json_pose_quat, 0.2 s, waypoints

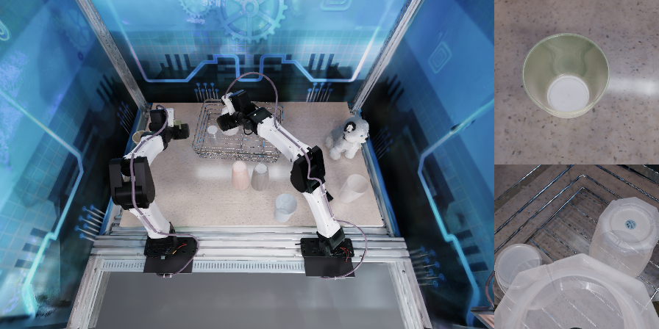R 496 86 201, 60 47 -65, 60 -80 -2, 72. L 485 340 130, 72 4 -70, 7 -100 2, 93. Camera -170 1 957, 50 1 -87, 1 -100 0
{"right": {"position": [0.496, 0.086, 0.201], "rotation": [0.143, -0.862, -0.285, -0.394], "gripper": 0.072}, "left": {"position": [0.485, 0.340, 0.130], "rotation": [0.006, -0.920, -0.038, -0.389], "gripper": 0.093}}

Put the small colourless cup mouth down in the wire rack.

{"right": {"position": [0.489, 0.077, 0.182], "rotation": [0.124, -0.874, -0.297, -0.363], "gripper": 0.062}, "left": {"position": [0.489, 0.341, 0.126], "rotation": [0.013, -0.925, -0.034, -0.378]}}
